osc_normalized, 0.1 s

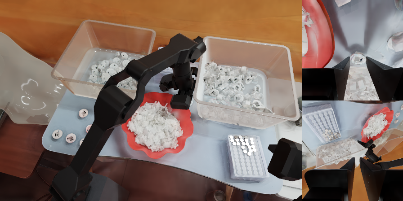R 196 -142 240, 52 46 -72, -15 88 45, 10. L 399 40 21, -16 -32 -93, 99 -7 -14, 30. Camera 27 82 636, 48 13 -87, 26 -97 -1

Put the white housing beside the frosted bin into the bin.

[0.000, 0.000, 0.000, 0.000, 0.000, 0.000, 0.75, 0.024, 0.007, 0.058, -0.002, -0.003, 0.001, 0.35]
